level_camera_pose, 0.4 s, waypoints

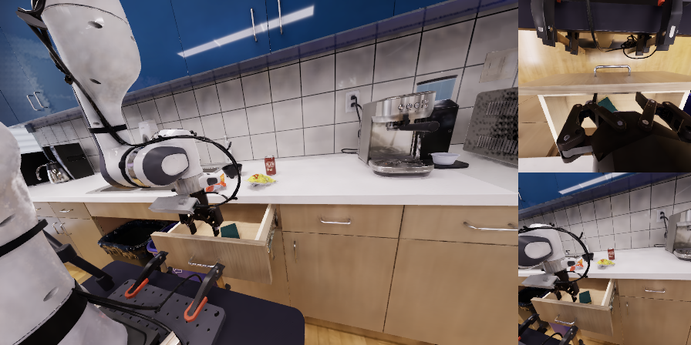R -230 328 426, 0 100 0, -96 0 26, 86. Camera 464, -4 30 95, 99 14 0
R442582356500600500404500526086

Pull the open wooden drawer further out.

R443582357500600499403500526087
